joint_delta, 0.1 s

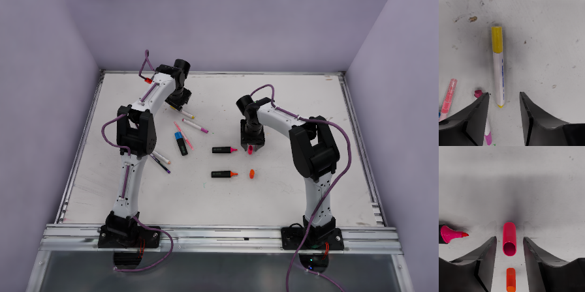R joints 29 119 86 -49 4 28, 339 -115 29, 15 0 -99, 0 -100 0, 35. L joints -16 141 129 -62 -16 -75, 520 166 58, 33 20 -92, 84 -51 19, 36. Camera -157 2 954, 48 1 -88, 1 -100 0

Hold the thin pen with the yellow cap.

R500500500500500500511 L498507464541499498501
